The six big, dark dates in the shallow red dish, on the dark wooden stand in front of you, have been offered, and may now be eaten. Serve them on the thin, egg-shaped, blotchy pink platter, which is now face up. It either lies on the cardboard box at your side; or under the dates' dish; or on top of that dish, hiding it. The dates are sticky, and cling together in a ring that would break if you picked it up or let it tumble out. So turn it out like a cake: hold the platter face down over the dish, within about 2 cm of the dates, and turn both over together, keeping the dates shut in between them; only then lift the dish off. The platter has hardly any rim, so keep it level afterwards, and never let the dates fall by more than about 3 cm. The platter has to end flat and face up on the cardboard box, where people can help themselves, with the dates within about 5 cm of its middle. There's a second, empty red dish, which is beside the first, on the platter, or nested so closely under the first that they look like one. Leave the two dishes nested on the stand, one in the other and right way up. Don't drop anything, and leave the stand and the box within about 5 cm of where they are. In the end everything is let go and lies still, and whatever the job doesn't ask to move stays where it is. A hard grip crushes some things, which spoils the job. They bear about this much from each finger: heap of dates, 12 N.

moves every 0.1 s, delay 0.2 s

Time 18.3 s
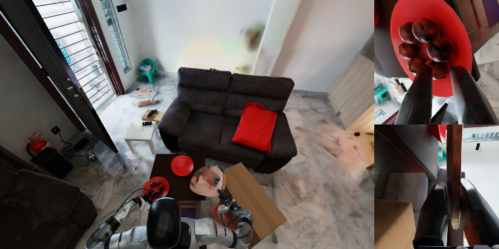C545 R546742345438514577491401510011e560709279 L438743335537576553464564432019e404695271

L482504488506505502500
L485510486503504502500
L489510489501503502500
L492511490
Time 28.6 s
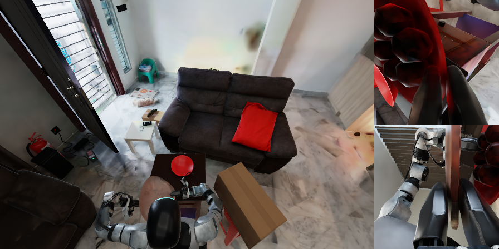C545 R472732336401489489488599510011e538718313 L428749330568572512429569485007e405697291

R496496498 L503495503502500498495
R496495498500498503490
R497496498
R499497499 L502497502
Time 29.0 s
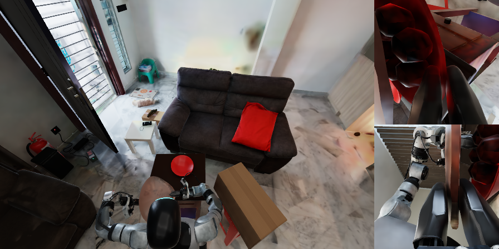C545 R471732335401489488488599509011e538718313 L429747331570570513431571487007e405697291

L501498501
hold
hold
hold
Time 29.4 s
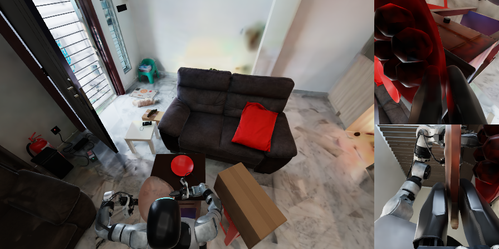C545 R471731335402487487486599509011e537718313 L429747331570570513431571487007e405697291

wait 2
R499502498501500500490 L499499500
R499504497 L498497499
R498506495503501500490 L496495498
R498508493503501501490 L495494497500500500495
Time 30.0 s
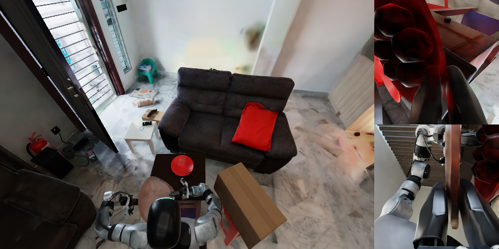C545 R471732335402487487486599509011e537719313 L429746332571569514432572487007e405697291

R497509494 L495493497
R496508495502500500490 L494494496500500500495
R497508497 L495495496
R498508498 L496497497e499490498
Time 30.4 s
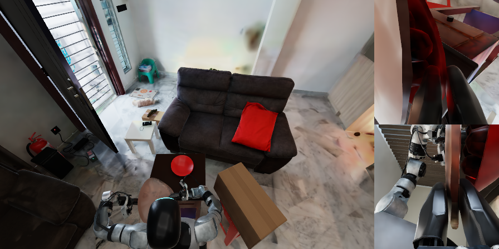C545 R470734333402486487485598512011e537720311 L428743331571569515433573487007e405695290

R497505500503501500490 L496496500503500502495e499490498
R496502502506501501490 L496495503505500501495
R496499504510502501490 L497493507508502501495
R495496506513503502490 L495489512512503503495
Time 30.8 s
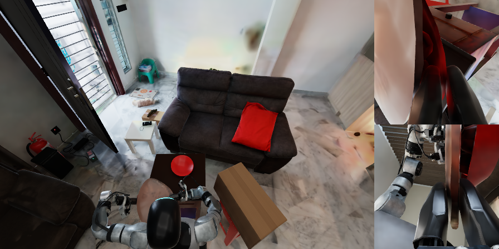C545 R469735332402485487483597516011e536720311 L425741331569570517431571490007e404691289

R493493508517504503490 L493484516516504504495
R492491510520505504490 L493480520520505505495
R492488512523506504490 L493476523522506505495
R493486514525507504490 L494473525524506505495
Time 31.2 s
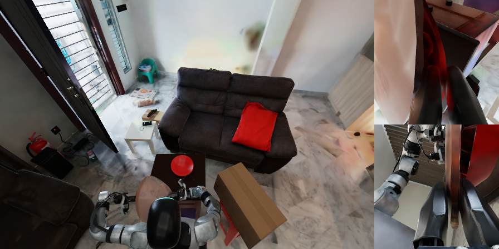C545 R467732334402482487479592533011e535720312 L423736336567569526427569503007e404689287

R493485515526507504490 L495471525525506505495
R493483516526508504490 L495469526527507505495
R494483515526508503490 L496468524526507505495
R495482516526508503490 L497467524526507505495
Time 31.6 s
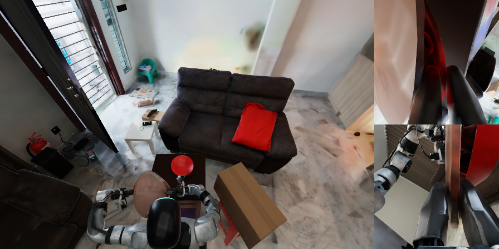C545 R464726339403479488476577559011e535720312 L421726343565564541424559527007e404686286

R495481516527509503490 L498466522526507505495
R495480517526509503490 L498466521527507504495
R496479516526509503490 L499464519527507504495
R496478517526510502490 L499465517527507503495
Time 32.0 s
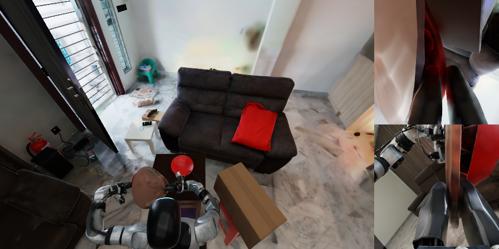C545 R462720342403478488478555580011e534719314 L420715351565553554424544548007e404685285

R497477516527510502490 L500464515527507503495
R498477516527510501490 L500465514527507503495
R499476516527510501490 L501465512526506502495
R500476515527510501490 L501465510527506502495
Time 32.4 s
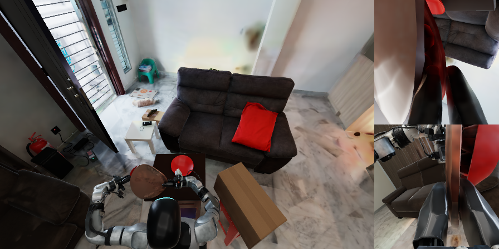C545 R461712346403478489483528595011e534718315 L419704356568538563427524564007e404685284

R500475514527510501490 L502466507527506502495
R501474514527510502490 L502466506527506501495
R501472513527510502490 L502465503528505500495
R502472512527509501490 L502467501527505499495e500503504
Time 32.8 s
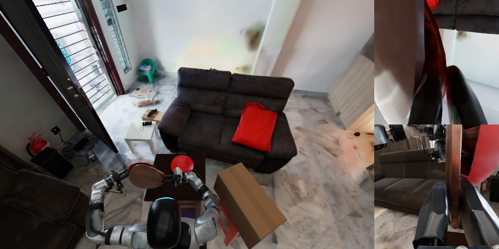C545 R461705349403480489489497599011e534716318 L420693358571519567431501573007e404686285

R503470511527509501490 L502467498528505499495
R503471510527508501490e498493506 L502470496527504499495
R504472509527508501490e498493506 L501475494526503498495
R504470507528507502490 L501474492527503498495
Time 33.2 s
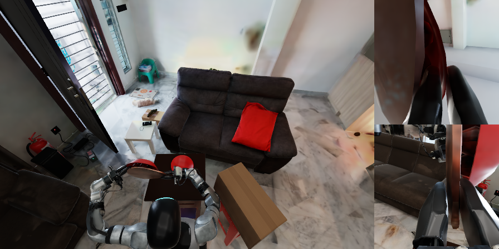C545 R461697351402484489494467594011e534713320 L421682358575497566435478573007e404688287

R505468505528507502490 L502474490527503498495
R505468504528506502490 L502475489527502498495
R505467502528505502490 L501477487527501498495
R504467500528504502490 L501479485527501498495
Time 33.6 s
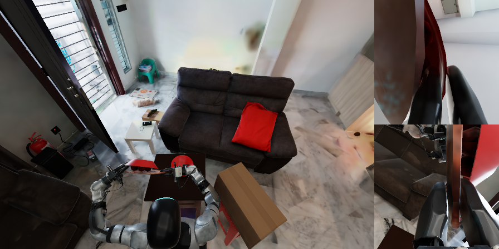C545 R461691351401489488496443582011e534710322 L421675355577478560437460566007e404691288

R505468497528504501490 L501482483526500498495
R505468496528503501490 L502482482527500498495
R506468494528502501490 L502483482526500497495
R506468493528501502490 L502485481526500497495
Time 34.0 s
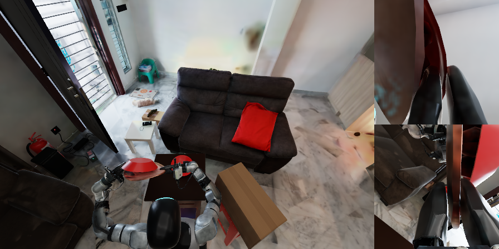C545 R463682350401497487495418557011e535705325 L422667349577456547436441549007e405696291

R506470491526501502490 L502487481524499497495
R505471491524500502490 L502488482523498497495
R505472491522500503490 L503490484520498497495
R505475492520500503490 L504491484519499498495
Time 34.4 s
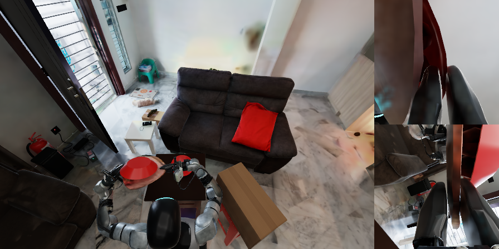C545 R464676347401504486492405530011e536700327 L423662343575442531434431530007e406700294

R505477492518500503490 L504494486516499499495
R505478492516500504490 L504495488514500499495
R504481493513500504490 L504496491511500499495
R504483494511499504490 L503497493509500499495
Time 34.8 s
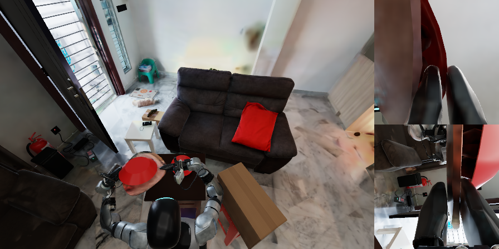C545 R465671344401509487490401510011e536696327 L424660338574435519433427514007e408702296

R503489496507499504490 L502497496505499500495
R502494497505500504490 L501496498
R502501499503500504490 L499492498501499499495
R503506499503500504490 L497488497502499499495
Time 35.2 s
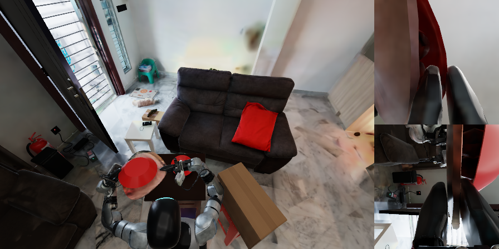C545 R466670342402510486489401501011e537696327 L424658336574434514433427508007e408702297

R506506499502499504490 L496486497
R508504499502499504490 L494485498501498499495
R509499499501499504490 L493487499
R511497500501500504490 L493489499
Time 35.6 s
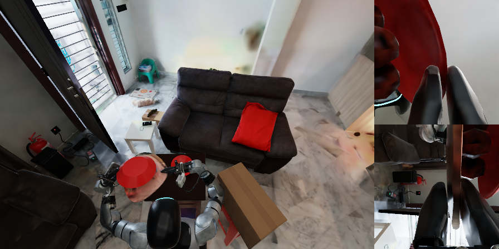C545 R467675341402511484489401499011e538698326 L423654335574434514433426506007e408700297

R508493501500500504490 L495493500
R505492501500500505490 L497497501
R503491501500500505490
R503491502500501505490
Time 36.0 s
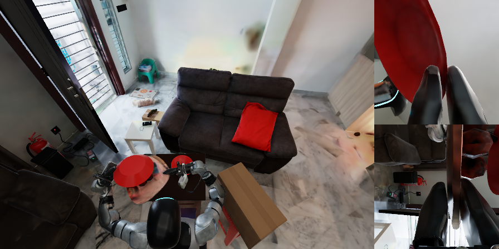C545 R469676341402511484489401498011e539699325 L422651334573433514432427505007e407699297

R502491502499501504490
R502491502499501504490
R502492502499501504490
R501494501
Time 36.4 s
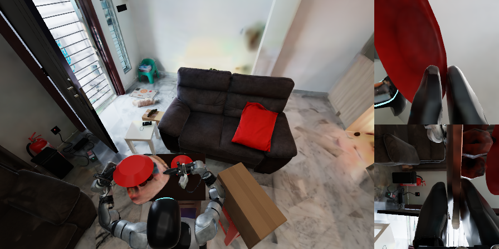C545 R469675341402510483491400498011e539699325 L422651334573433514432427505007e407699297

R501497501
hold
hold
hold
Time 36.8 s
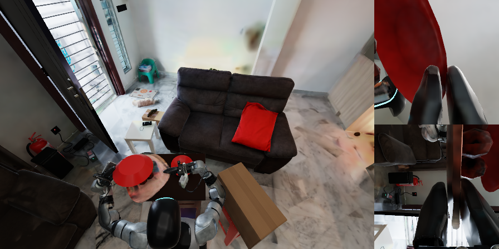C545 R470674341402507484493400498011e540699325 L421651334572433514431427505007e407699297

R501506506500504498490 L501501505496502498495
R502511512500509496490 L501501509493504495495
R505520524501517494490 L503504518487508491495
R507525531501523494490 L505506525482511488495
R512529538501528496490 L508510533477514485495
R516530541502531498490 L509512537475515484495
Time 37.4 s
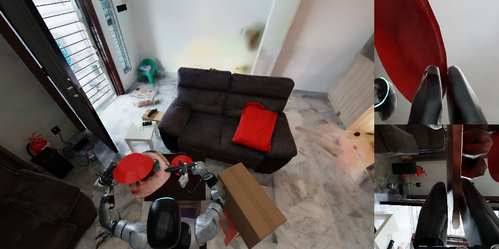C545 R471680348401512500488401501011e542702322 L421651339566427518425437519007e408700298

R522533541503531499490 L512517540473514483495
R526534540503531499490 L513519541472513483495
R532536536503530499490 L515524541471512483495
R535536532503529499490 L517528542470511484495
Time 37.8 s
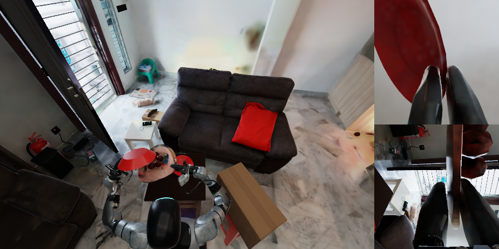C545 R478693362408514536488401507011e546708315 L424656353554422532419464547007e409702299

R540538525504528499490 L518532540470510484495
R542538521504527499490 L519534538470509484495
R545538514504526498490 L521537536470508484495
R547536510504525498490 L522538534470507484495
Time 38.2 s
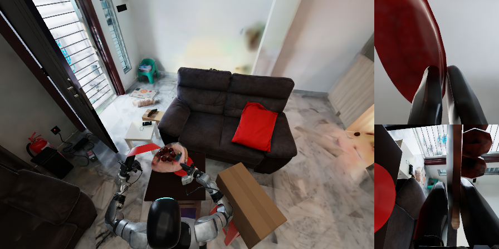C545 R492709372426515566491401512011e549716305 L430666367544429555422500563007e410705300

R549536503504524498490 L523540531470506485495
R550535498504523498490 L523539528470506486495
R552535493503523498490 L524538524471505487495
R551534489503522497490 L526537521472504487495
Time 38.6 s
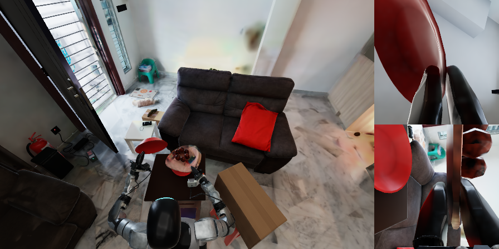C545 R510724374449515585494401514011e549720292 L437680380536447576429537560007e412707302

R551531483503521497490 L527537517472504487495
R551530479503521497490 L526536515472504488495
R551528475502521498490 L526536512472503489495
R550526472502521498490 L528536510472503490495
